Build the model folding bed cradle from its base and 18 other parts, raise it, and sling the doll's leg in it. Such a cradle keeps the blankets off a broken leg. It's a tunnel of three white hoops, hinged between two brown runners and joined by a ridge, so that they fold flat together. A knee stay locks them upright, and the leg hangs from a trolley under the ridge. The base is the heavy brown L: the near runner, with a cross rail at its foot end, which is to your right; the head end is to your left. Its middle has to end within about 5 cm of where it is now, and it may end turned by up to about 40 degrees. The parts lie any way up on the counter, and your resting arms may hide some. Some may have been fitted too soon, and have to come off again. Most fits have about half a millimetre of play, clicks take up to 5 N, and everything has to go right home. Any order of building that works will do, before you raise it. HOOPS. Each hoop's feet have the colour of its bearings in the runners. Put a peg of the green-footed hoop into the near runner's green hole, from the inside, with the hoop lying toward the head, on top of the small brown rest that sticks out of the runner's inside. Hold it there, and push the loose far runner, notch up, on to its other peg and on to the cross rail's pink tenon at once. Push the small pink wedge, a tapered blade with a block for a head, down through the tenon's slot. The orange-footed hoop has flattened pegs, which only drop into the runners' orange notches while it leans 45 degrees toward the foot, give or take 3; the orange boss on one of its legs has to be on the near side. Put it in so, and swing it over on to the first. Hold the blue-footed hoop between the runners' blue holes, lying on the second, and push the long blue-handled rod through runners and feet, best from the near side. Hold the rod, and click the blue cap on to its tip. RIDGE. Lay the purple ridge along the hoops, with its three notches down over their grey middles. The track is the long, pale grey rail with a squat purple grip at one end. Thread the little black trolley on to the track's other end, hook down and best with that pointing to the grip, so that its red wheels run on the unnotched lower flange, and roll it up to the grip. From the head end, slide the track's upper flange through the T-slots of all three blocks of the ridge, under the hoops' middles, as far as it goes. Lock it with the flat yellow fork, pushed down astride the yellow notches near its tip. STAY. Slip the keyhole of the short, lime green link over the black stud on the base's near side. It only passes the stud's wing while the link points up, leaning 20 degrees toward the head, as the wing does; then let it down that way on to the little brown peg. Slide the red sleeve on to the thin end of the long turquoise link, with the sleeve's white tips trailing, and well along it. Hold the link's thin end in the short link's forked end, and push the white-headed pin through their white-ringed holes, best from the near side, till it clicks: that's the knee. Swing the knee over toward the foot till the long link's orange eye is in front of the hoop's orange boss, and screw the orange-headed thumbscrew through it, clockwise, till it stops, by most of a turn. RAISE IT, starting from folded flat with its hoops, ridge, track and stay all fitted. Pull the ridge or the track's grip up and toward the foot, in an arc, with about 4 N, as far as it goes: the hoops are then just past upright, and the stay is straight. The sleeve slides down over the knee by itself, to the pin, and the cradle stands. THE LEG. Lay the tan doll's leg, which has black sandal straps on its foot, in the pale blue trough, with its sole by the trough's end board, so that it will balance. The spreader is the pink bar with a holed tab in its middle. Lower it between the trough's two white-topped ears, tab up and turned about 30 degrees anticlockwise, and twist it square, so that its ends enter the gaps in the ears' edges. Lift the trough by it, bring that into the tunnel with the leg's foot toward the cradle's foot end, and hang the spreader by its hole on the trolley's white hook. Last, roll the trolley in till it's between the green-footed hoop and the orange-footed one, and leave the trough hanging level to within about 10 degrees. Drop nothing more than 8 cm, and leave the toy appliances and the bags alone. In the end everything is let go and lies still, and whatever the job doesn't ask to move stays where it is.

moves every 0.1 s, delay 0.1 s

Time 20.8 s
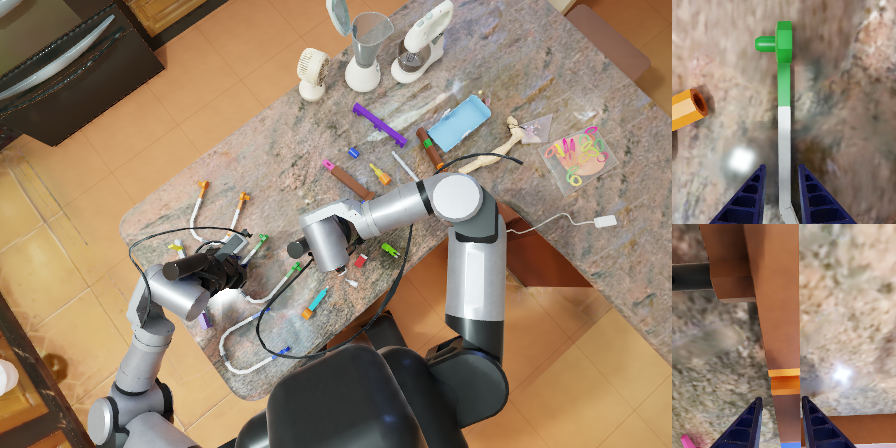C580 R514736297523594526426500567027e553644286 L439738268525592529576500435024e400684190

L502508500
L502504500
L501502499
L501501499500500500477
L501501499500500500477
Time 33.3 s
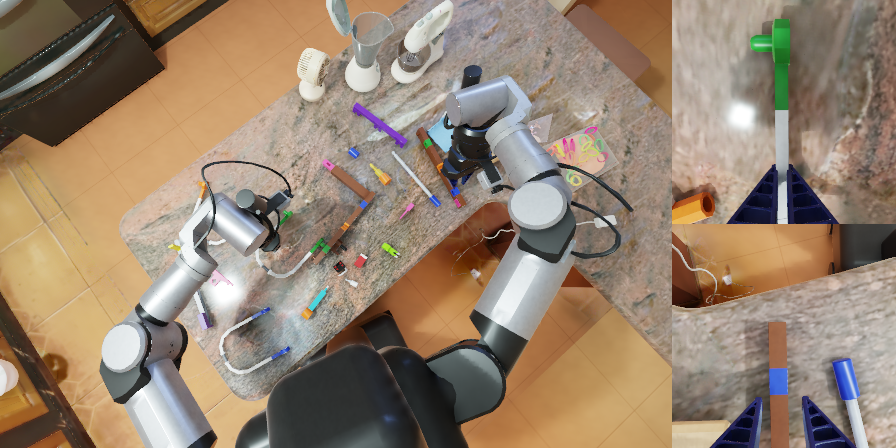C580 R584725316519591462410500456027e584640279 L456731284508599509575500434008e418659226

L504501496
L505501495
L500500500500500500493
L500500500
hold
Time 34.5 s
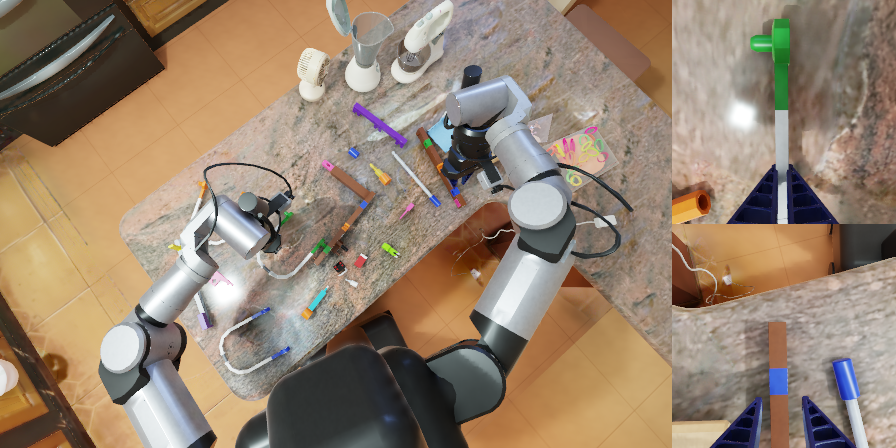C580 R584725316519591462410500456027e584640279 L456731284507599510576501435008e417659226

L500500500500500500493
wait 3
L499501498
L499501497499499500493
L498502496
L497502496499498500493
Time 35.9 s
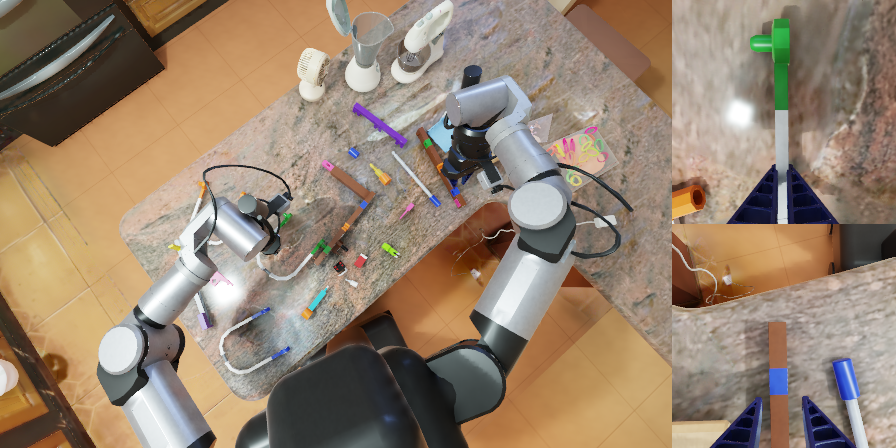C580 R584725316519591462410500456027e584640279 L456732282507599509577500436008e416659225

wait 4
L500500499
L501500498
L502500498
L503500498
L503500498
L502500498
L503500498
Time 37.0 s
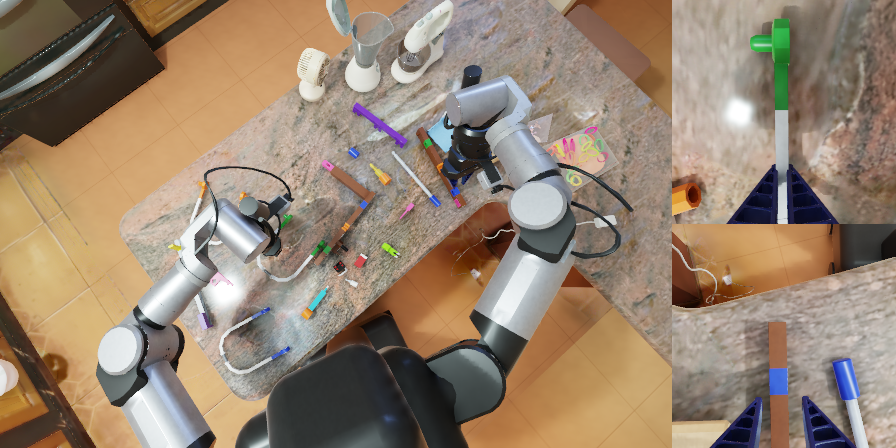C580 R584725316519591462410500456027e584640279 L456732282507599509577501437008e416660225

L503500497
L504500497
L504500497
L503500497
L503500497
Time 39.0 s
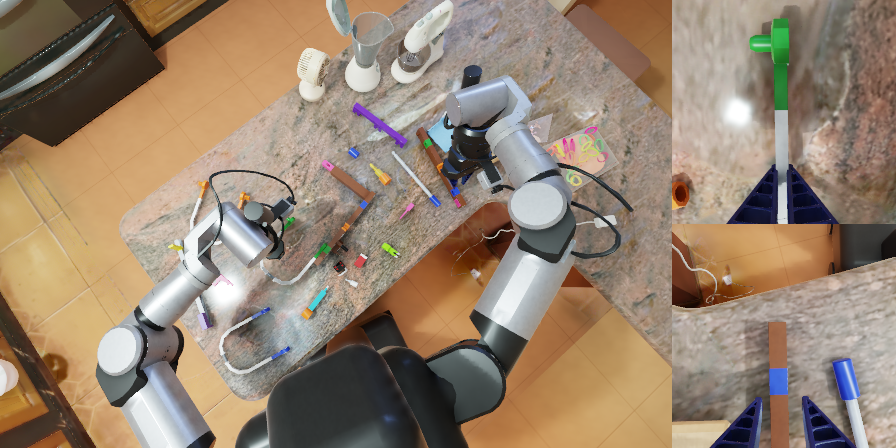C580 R584726316519591462410500456027e584640279 L458732280507599509577501437008e416660225

R505518495
R504514496
R502511496
R501509497
R501507497
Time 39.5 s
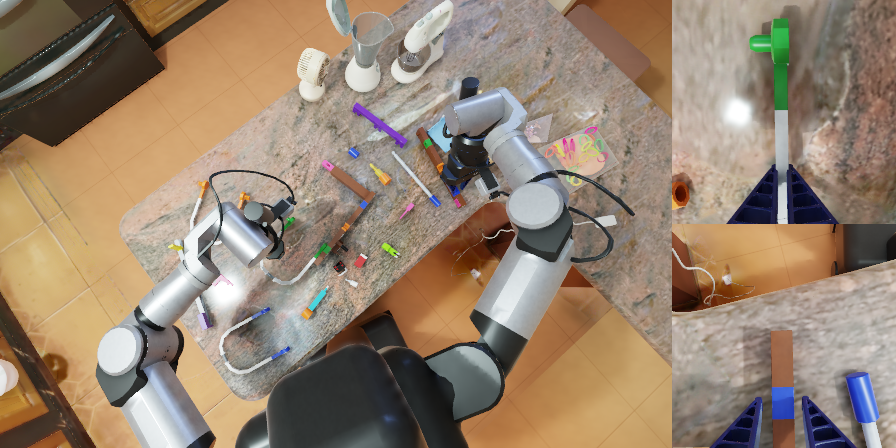C580 R585733314519591462410500456027e585642279 L458732280507599509577501437008e416660225

R501506497
R501506498
R502506498
R502506498
R500504498
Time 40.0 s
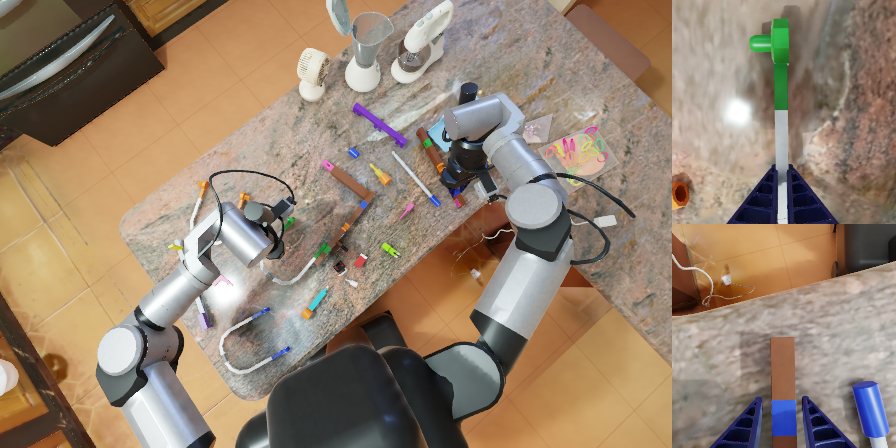C580 R586736313519591462410500456027e585643278 L458732280507599509577501437008e416660225

hold
hold
R500500500500500500473
R500500500500500500473
R500500500500500500485
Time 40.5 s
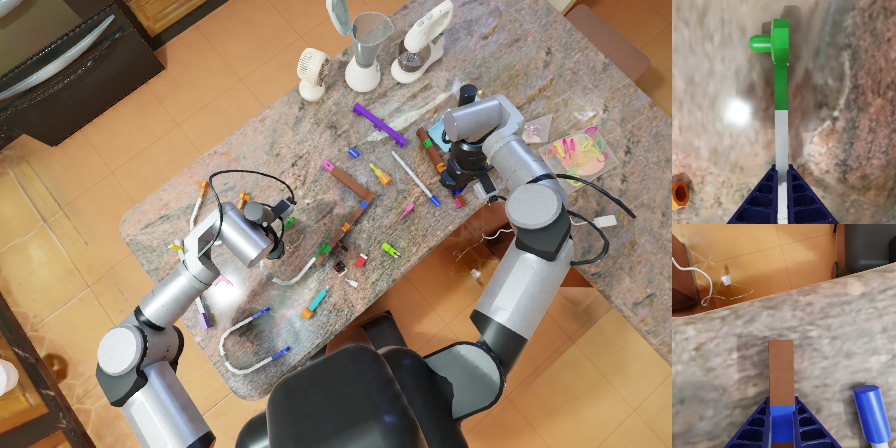C580 R586737313519591462410500456014e586643278 L458732280507599509577501437008e416660225

R500500500500500500487
R500500500500500500487
R500500500500500500487
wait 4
R499486500
R499472500
R488468505500493500490
R477471507501486500490
R466473509501481501490
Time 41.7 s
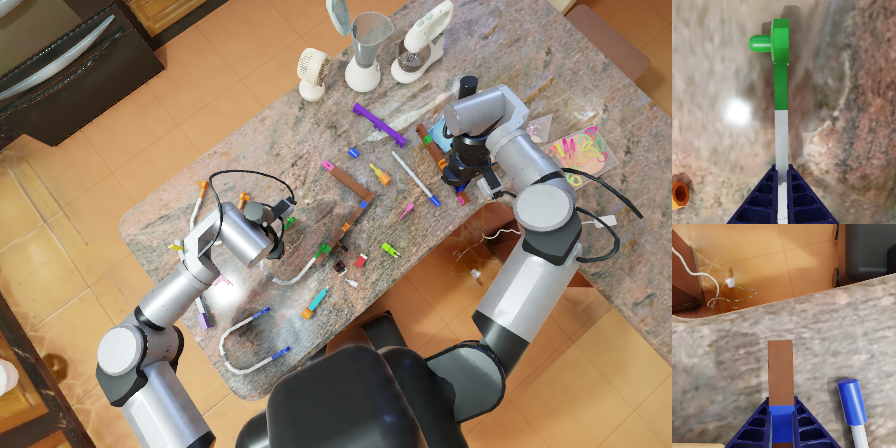C580 R582726314523590464414501448014e585638278 L458732280507599509577501437008e416660225

R465473509501480501490
R463479509501480501490
R465483509501481500490
R478490505501488500490
R477493506501487500490
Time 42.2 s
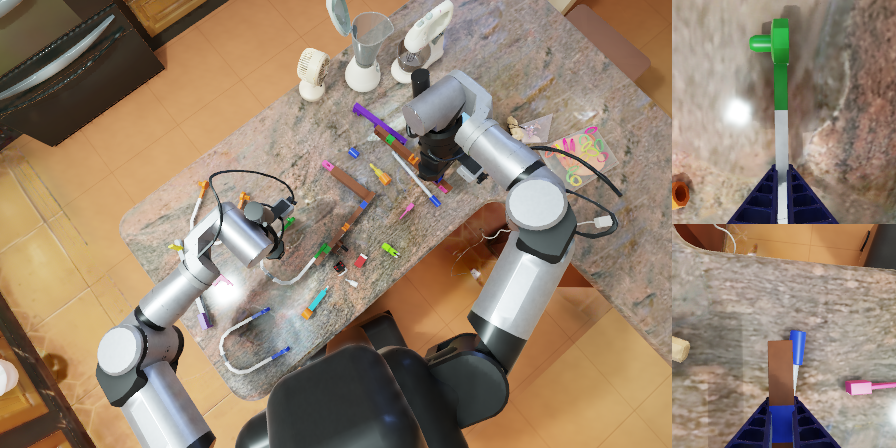C580 R567717317532591473433501426014e578634280 L458732280507599509577501437008e416660225

R472493508501483500490
R462491508501479501490
R464491509501480500490
R464492509501480500490
R464492509501480500490
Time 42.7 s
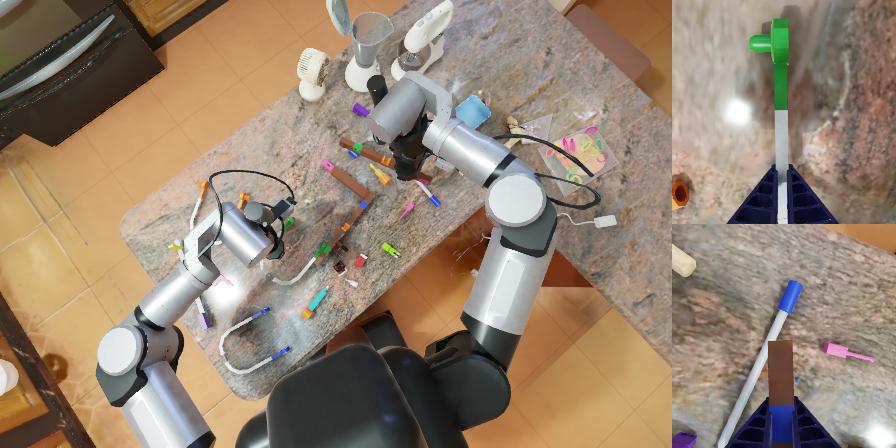C580 R552714321539591485460502408014e569633283 L458732280507599509577501437008e416660225

R465491509501480500490
R464492509501480500490e473492501
R465493509501481500490e473492500
R465494510501481500490
R466496510501480500490
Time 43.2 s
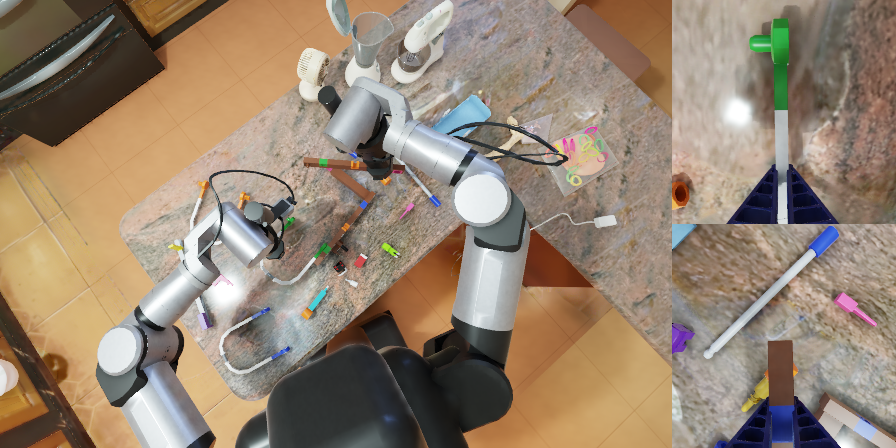C580 R534711325542591500495502400014e556631284 L458732280507599509577501437008e416660225

R465496510502480500490
R463496509502481501490
R463496509501481501490
R464496509501481500490
R464496510501481500490
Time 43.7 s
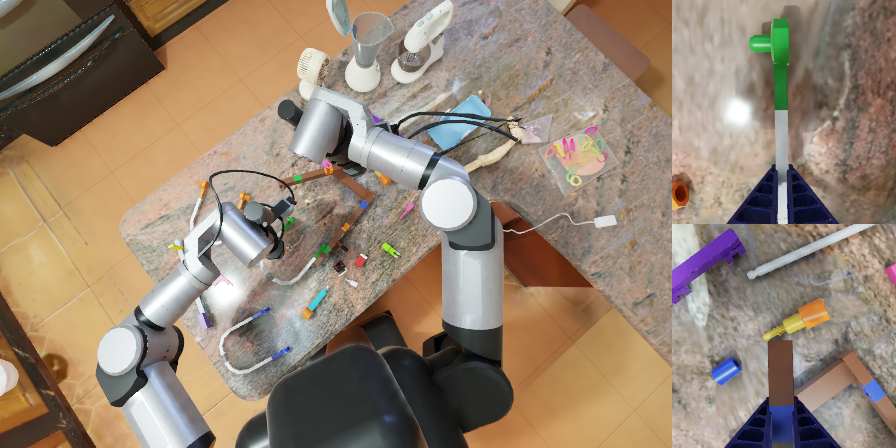C580 R516710329539591516531503405014e544631283 L458732280507599509577501437008e416660225

R463498510501480501490
R463500509502480501490
R464506508502481501490
R465511508501482501490
R480509506500490500490
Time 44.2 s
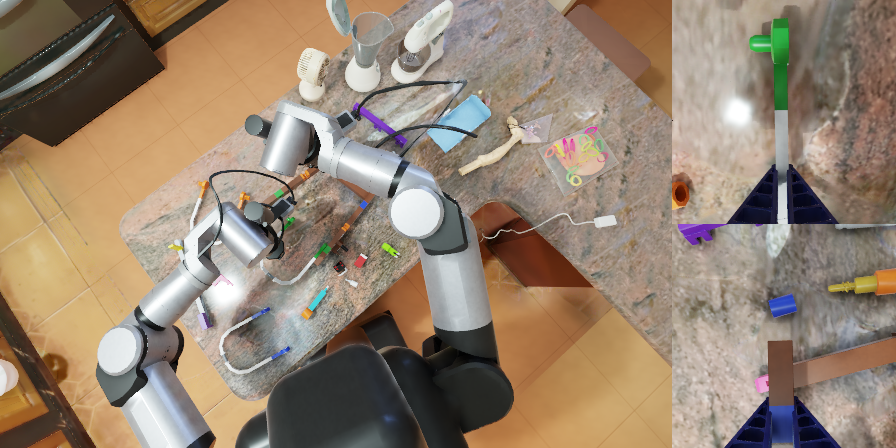C580 R498712333530591530563505422014e533634281 L458732280507599509577501437008e416660225

R481510505500490500490
R475513507501486500490
R479519504501489500490
R491520503500496500490
R499522502
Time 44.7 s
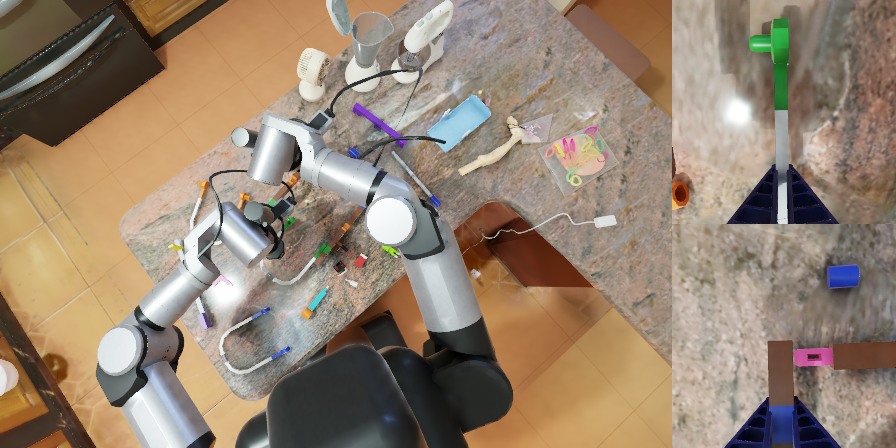C580 R487719336523590536577506436014e525640279 L458732280507599509577501437008e416660225

R500523501
R501522501
R501519501
R502515501
R501508501
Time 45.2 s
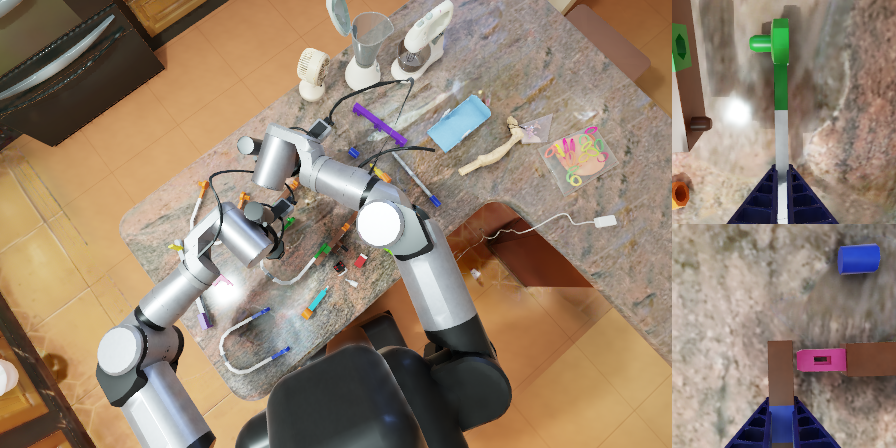C580 R487730336523590536577505436014e523646278 L458732280507599509577501437008e416660225

R501506501
R500507501
R501508501
R500507501
R501506501
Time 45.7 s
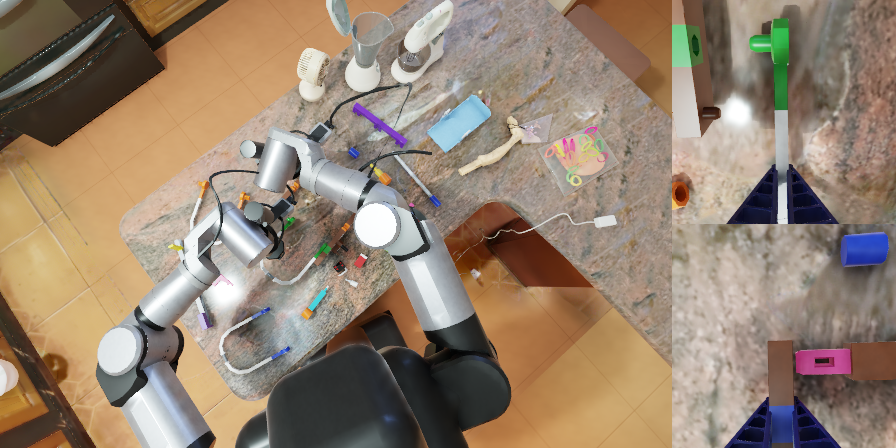C580 R487734336523590536577505436014e523649278 L458732280507599509577501437008e416660225

R501506501
R501506501
R500504501
hold
hold
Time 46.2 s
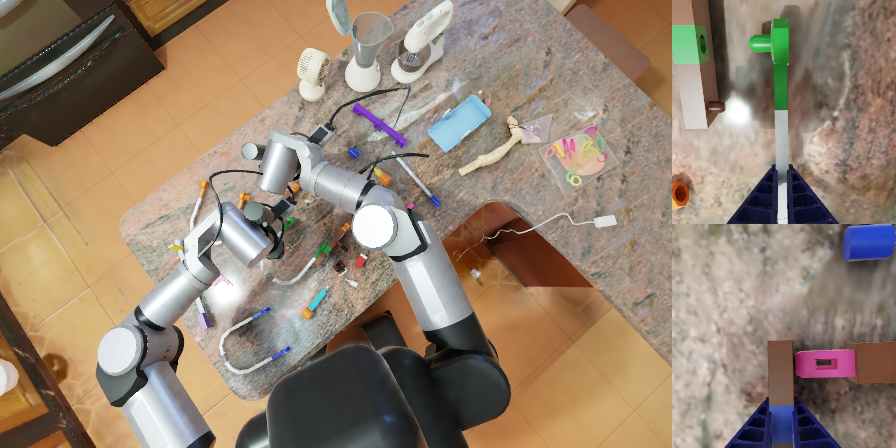C580 R487736336523590536577505436014e522650277 L458732280507599509577501437008e416660225

hold
hold
R501501501
R502502500500499499490
R502501500
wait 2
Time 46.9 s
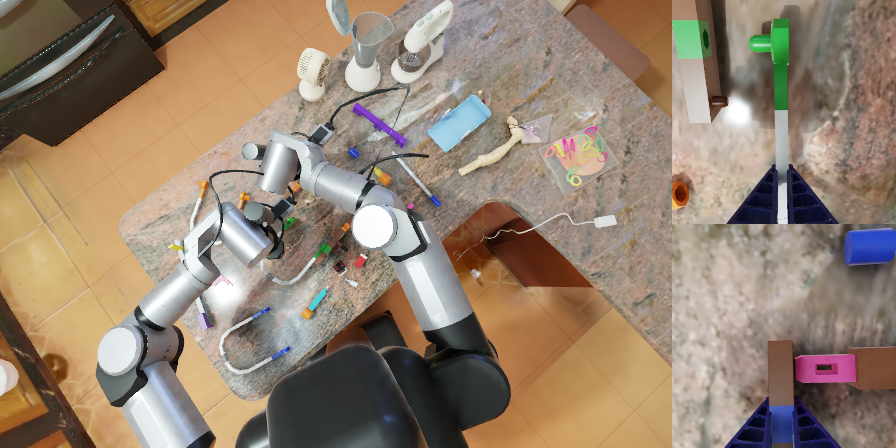C580 R487736336524590536577505437014e522650277 L458732280507599509577501436008e416660225

hold
R500500499
R500500498
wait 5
R501499501
hold
hold
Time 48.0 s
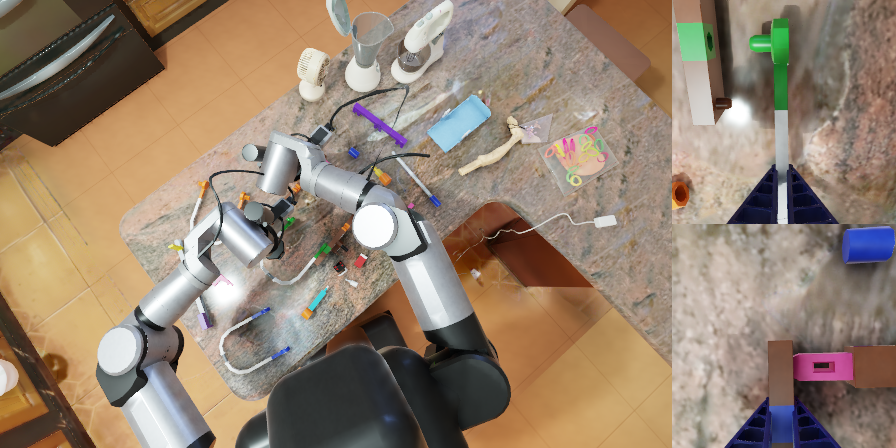C580 R487737336524590536577505437014e522650277 L458732280507599509577501436008e416660225

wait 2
R501500499
R502500498499500500490
R502500498
R503500498499500499490
R503500498
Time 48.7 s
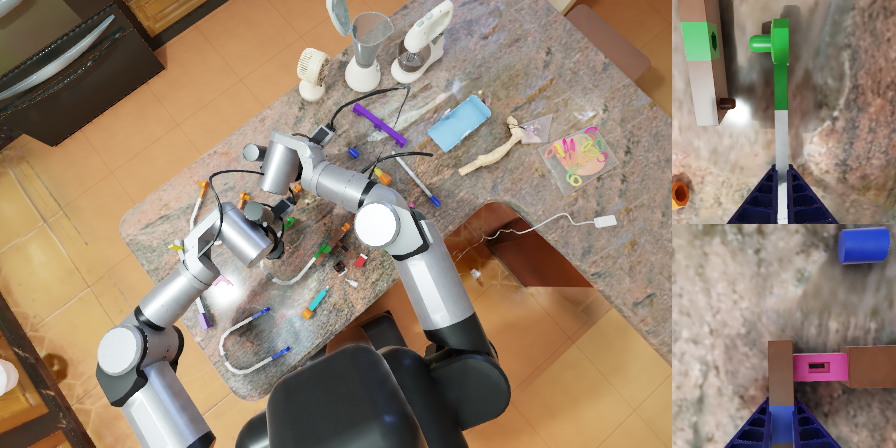C580 R488736335524590535577504437014e523650278 L458732280507599509577501436008e416660225

R503500498499500498490
R504500497
R504500498
R504500498499501499490
R503500498
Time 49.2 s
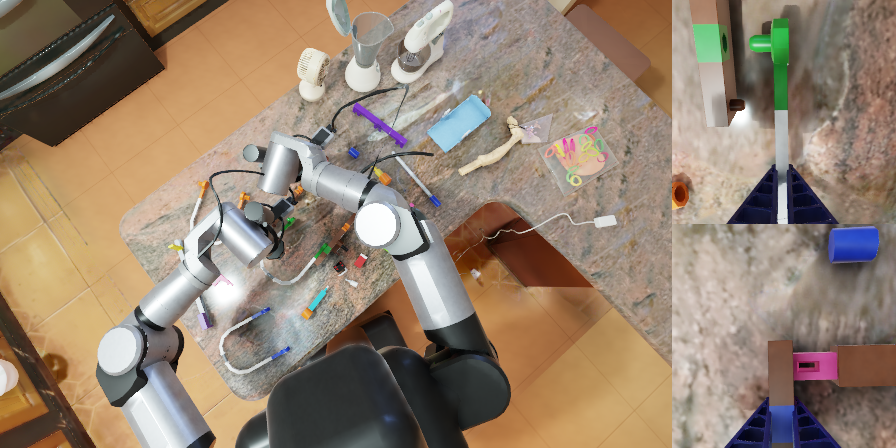C580 R489737334526590534577502437014e523650278 L458732280507599509577500436008e416660225

R502500499
hold
hold
hold
R503500498
R505500497
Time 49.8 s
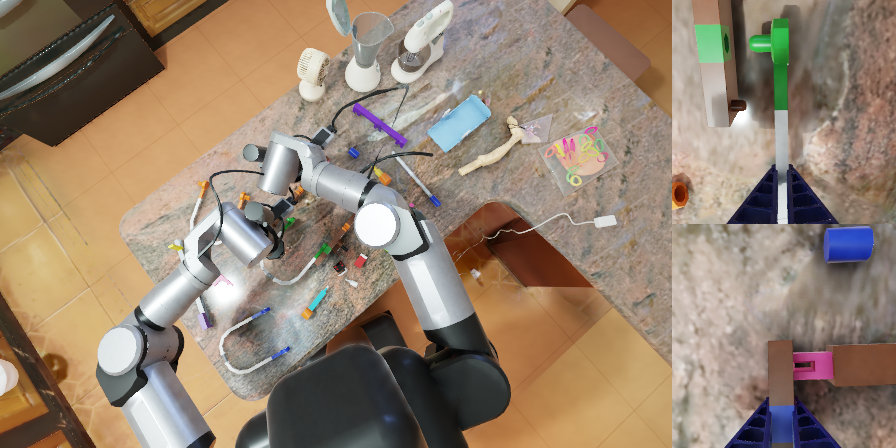C580 R490737334526591533577501436014e523650278 L458732280507599509577500436008e416660225

R505500496
R505500497
R503500498
hold
hold
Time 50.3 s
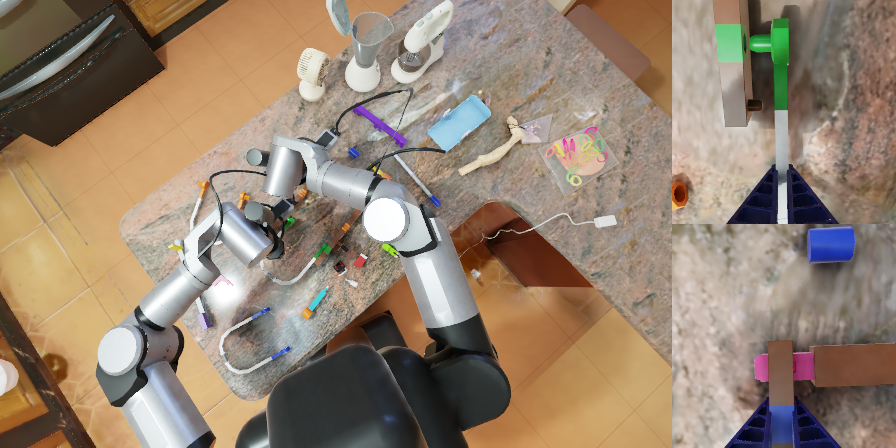C580 R492737332527591533577501436014e527648280 L458732280507599509577500436008e416660225

hold
R501500500
R502500499
R503500498
R503500498
R503500498
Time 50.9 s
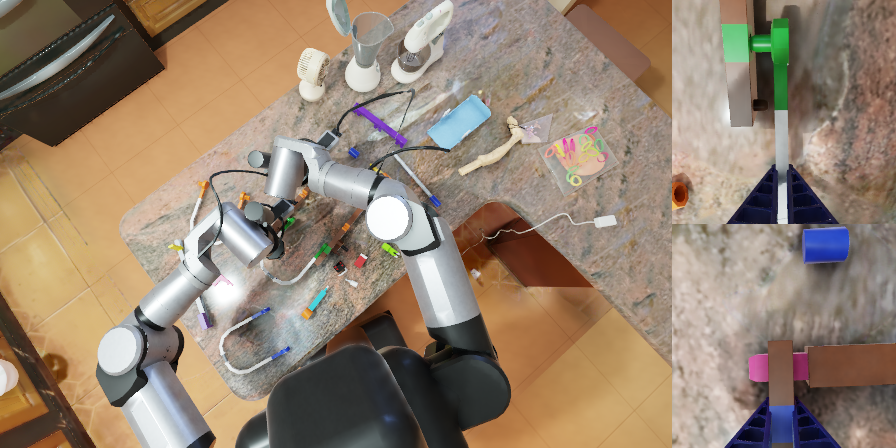C580 R493737331527591533577501436014e528647280 L458732280507599509577500436008e416660225

R503500498
R502500498
R503500498
R503500498
R503500498
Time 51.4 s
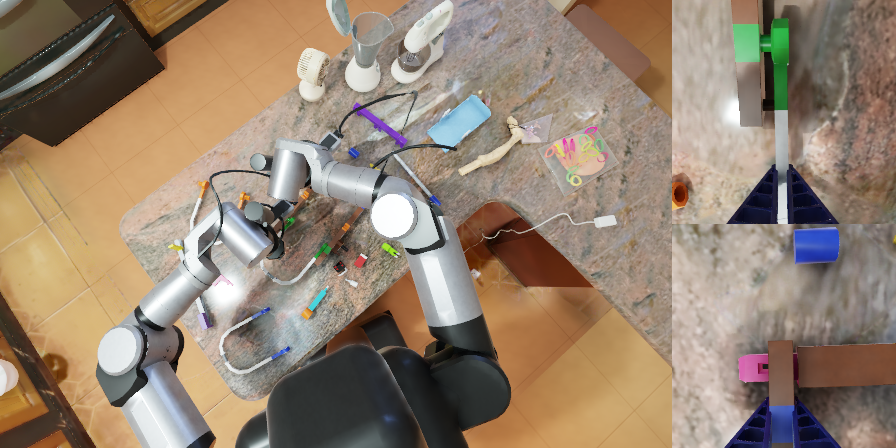C580 R494737330526591533577501436014e530646281 L458732280507599509577500436008e416660225

R503500498
R503500498
R502500498e503504501
R500500500
R500500500
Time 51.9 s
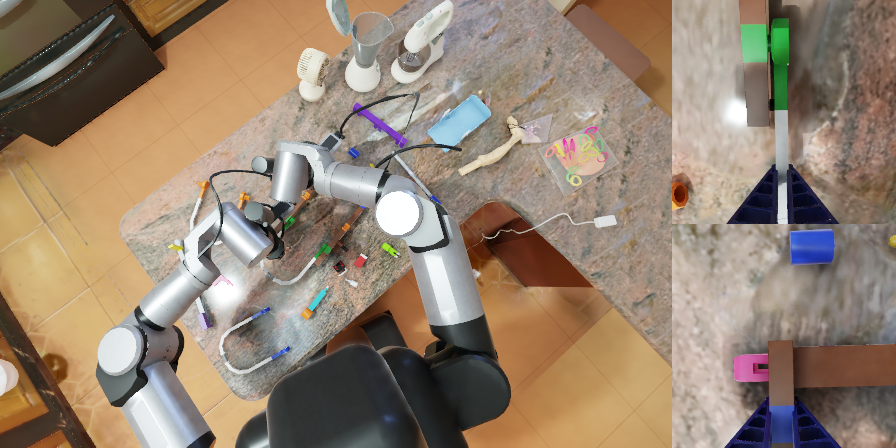C580 R494736330526590534577501437014e531646282 L458732280507599509577500436008e416660225

hold
hold
hold
R500499500501500500514 L500500500499499500514
R500500500501500500514 L500500500499499500514
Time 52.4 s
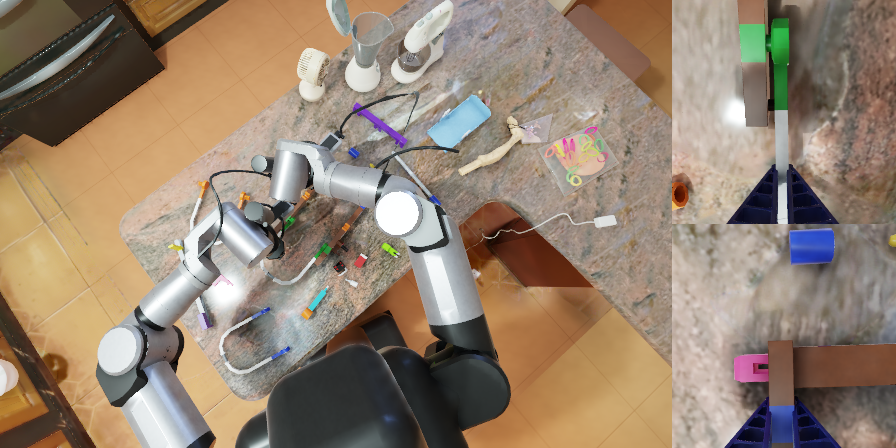C580 R494736330526590534577501436015e531647281 L458732280507599509577500437010e416660225

R500500500500499500512 L500500500500500500511
hold
hold
hold
hold
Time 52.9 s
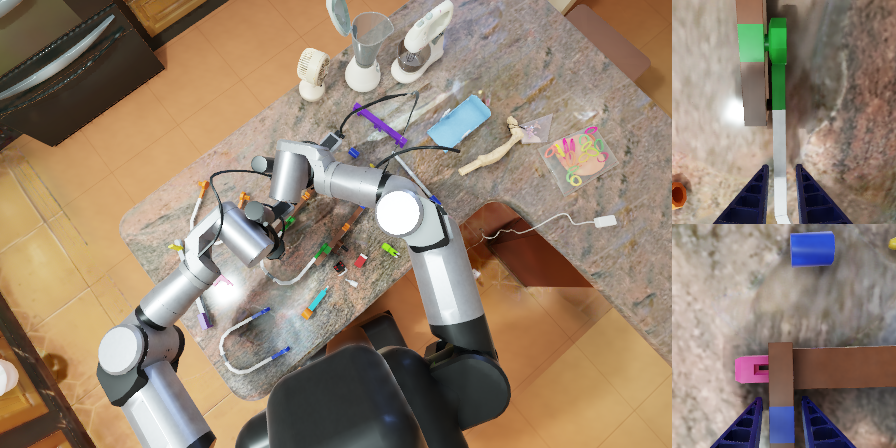C580 R494736330526590534578501437027e531647282 L459732280507599509577500437020e415659224

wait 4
L499488499
L498475498
L494473501501498499500
L488480504502496499500
L477493508503492498500
L472502512505489496500
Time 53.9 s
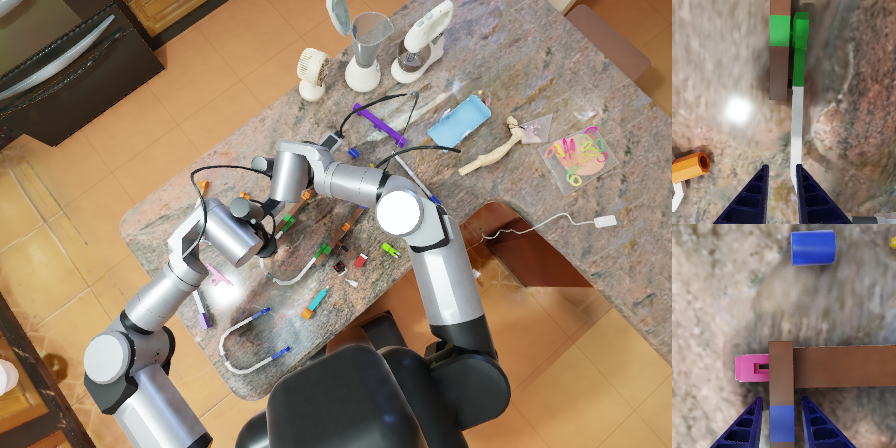C580 R494736330526590534578501437027e531647282 L454723281507599511580500441020e413656223

L472506510504489496500
L472506510504490496500
L470506513505489496500
L470507511504489497500
L471506511504489497500
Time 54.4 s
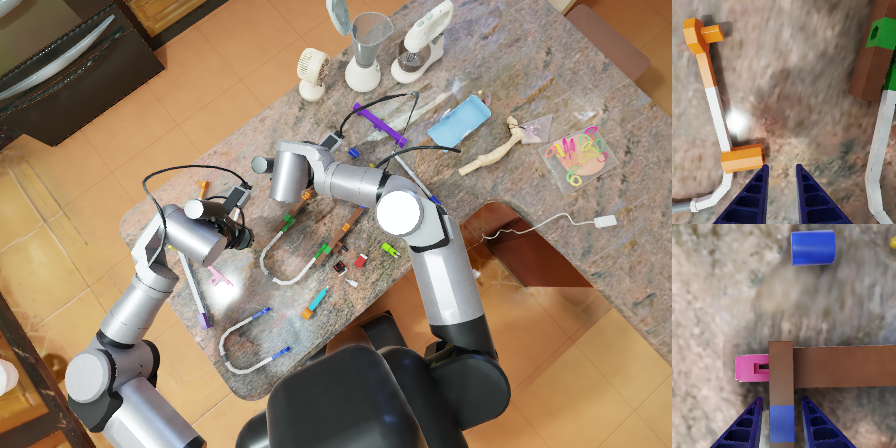C580 R494736330526590534578501437027e531646282 L439725287511597521590499457020e405657216

L469506513504488496500
L472506511504489496500
R497490496 L486503505502495498500
R494479492 L497501500
R495475490499500501500
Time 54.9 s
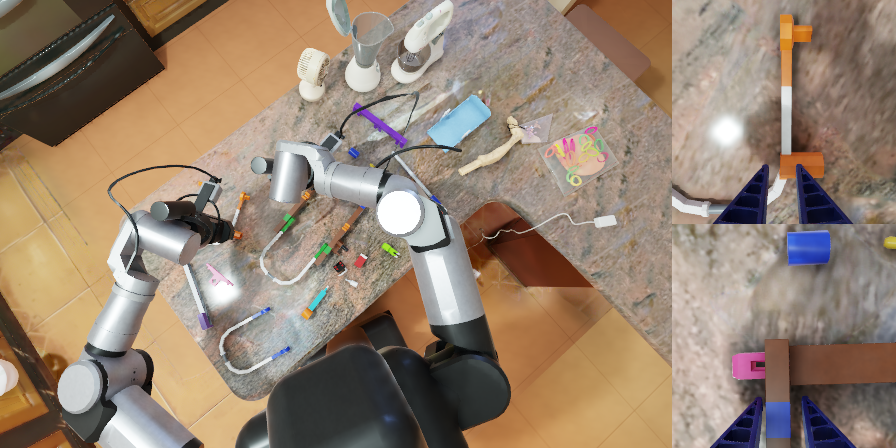C580 R494734329527590534577501437027e533645282 L428727292512595529596497471020e402659212

R499478490498500502500
R514487491495500505500
R525495490492500507500
R533500490490500508500
R532501488490499508500
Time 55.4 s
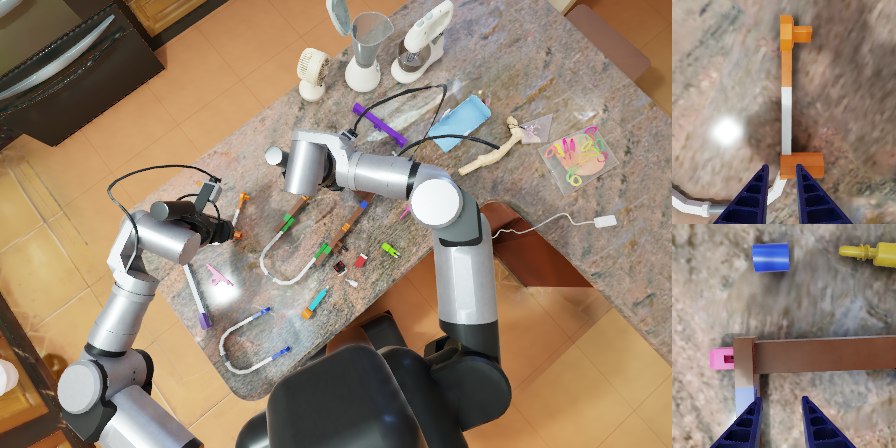C580 R501728324520595526577502436027e545639284 L428727292512595529596497471020e402659212

R531500490491500508500
R530501489490500508500e545504498
R532500489490500508500e544506495
R527500490492501507500
R526500491492500507500
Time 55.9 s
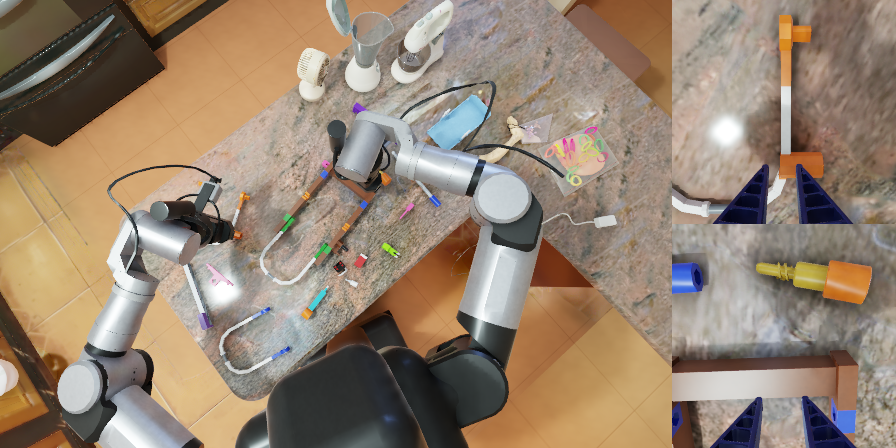C580 R518728319506599509576501435027e569639284 L428727292512595528596497471020e402659212

R529500490490500508500
R528500493492501507500
R528500494492501507500
R530499492491500508500
R530500494492502506500
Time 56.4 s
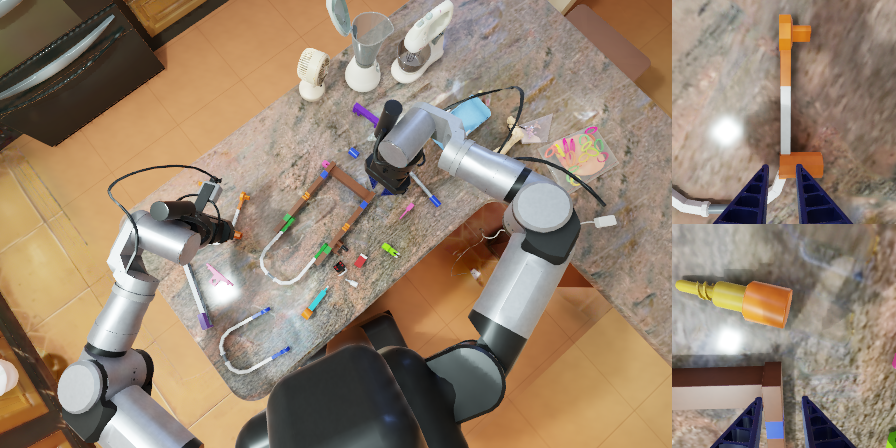C580 R532728314493599493577501436027e583639279 L428727291512595528596497470020e402659212

R529500493492501506500
R529499492492500507500
R529499495493502506500
R519499496495501504500
R515500497496501503500
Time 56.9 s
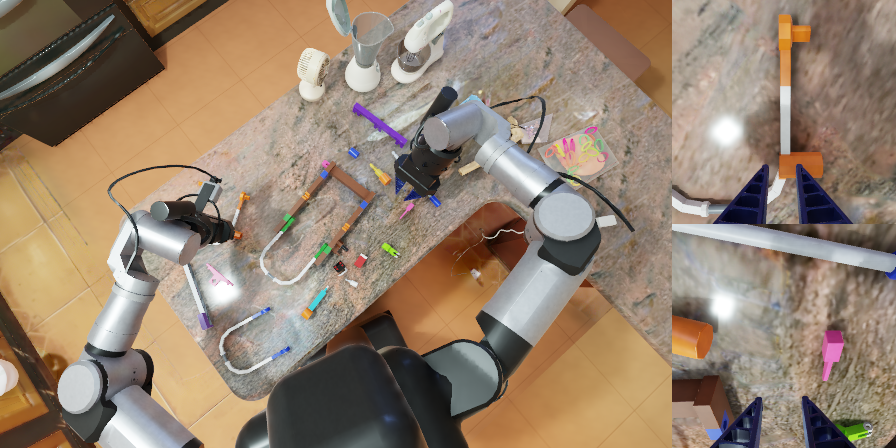C580 R546728310482596480576501435027e591640275 L428727291512595528595497470020e402659212

R512499497496500504500
R513499498496501503500
R510499499497501502500
R508499499498500502500
R506499498498500502500
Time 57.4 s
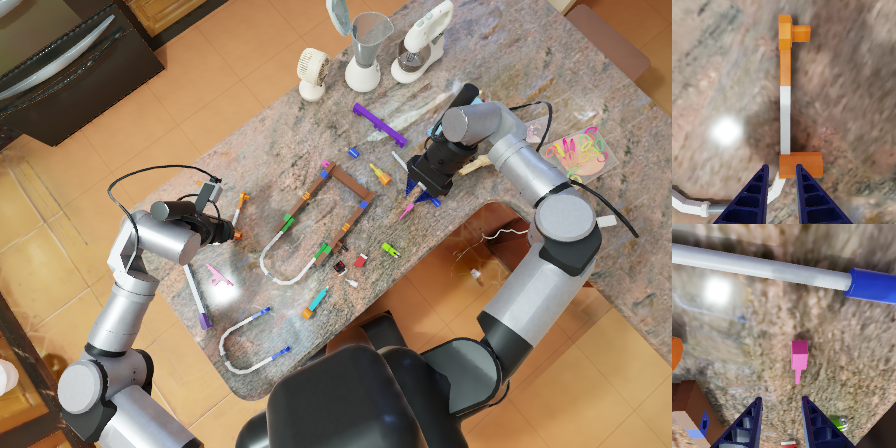C580 R552728309477594474575500434027e593642274 L428727291512595528595497470020e402659212

R506499499
R506499499498500502500
R505499499498500502500
R503500499
hold
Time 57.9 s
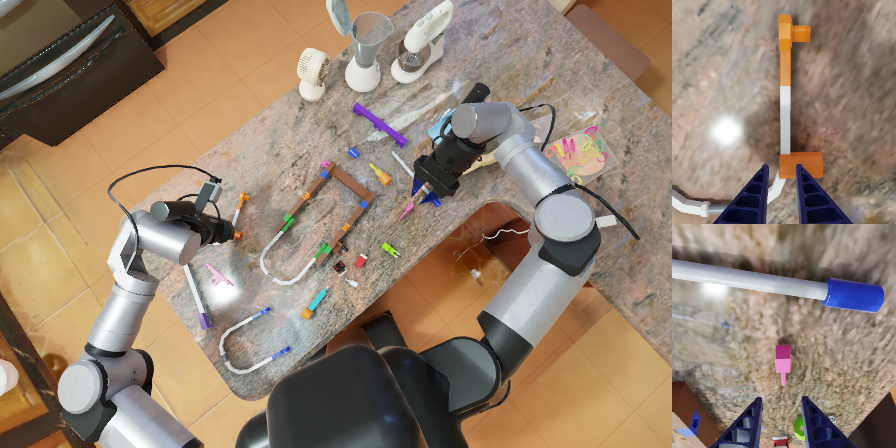C580 R556728308475592471575500434027e593643274 L428727291512595528595497470020e402659212

hold
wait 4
R498509498
R496517496499500501500
R496519494
R498515496
